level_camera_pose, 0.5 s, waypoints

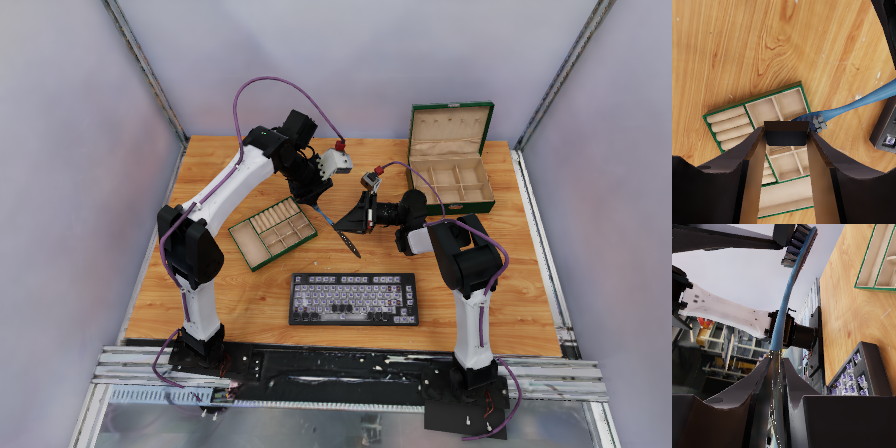R -14 796 472, -100 -7 4, -6 96 28, 9. L -79 766 539, 45 88 15, 24 5 -97, 30. Camera 954, -2 86 51, 100 3 0
R497699368400493504494596528009 L480692385545588515524505403030

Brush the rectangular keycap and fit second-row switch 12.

R497699368400493504494596528000 L479692386543589517524507403000
